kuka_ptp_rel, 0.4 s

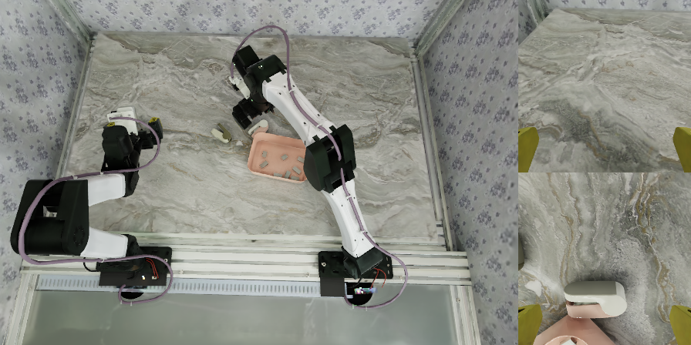R joints 33 140 133 -74 0 -7, 424 -23 76, 12 8 -99, 65 -76 2, 89. L joints -1 90 22 42 -7 -3, 384 332 72, 89 14 -43, 15 -99 -2, 93. Camera -31 -37 909, 31 0 -95, 3 -100 0

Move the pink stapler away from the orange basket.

R: PTP_REL {A1 -0.07, A2 0.15, A3 0.46, A4 -0.25, A5 0.07, A6 0.07}
R: GRIP(87.7)
